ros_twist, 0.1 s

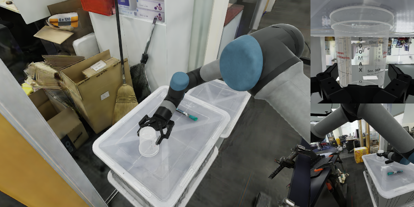R 690 87 80, -8 99 -13, -100 -8 1, 85. Camera 385 408 713, 44 -56 -70, -81 -58 -5

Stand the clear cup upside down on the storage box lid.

twist: {linear: {x: -0.022, y: -0.081, z: 0.144}, angular: {x: -0.07, y: 0.01, z: 0.00}}
gripper: {position: 0.085}
